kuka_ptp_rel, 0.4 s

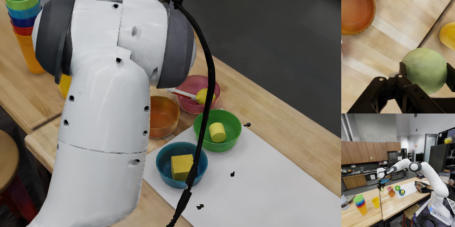R joints 24 38 18 -79 -5 117 17, 566 456 183, -7 10 -99, -38 92 12, 54. Camera -161 -266 965, 56 42 -71, 60 -80 0

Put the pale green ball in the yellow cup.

PTP_REL {A1 5.02, A2 1.52, A3 -0.81, A4 2.95, A5 -1.61, A6 -1.79, A7 7.05}
GRIP(13.4)
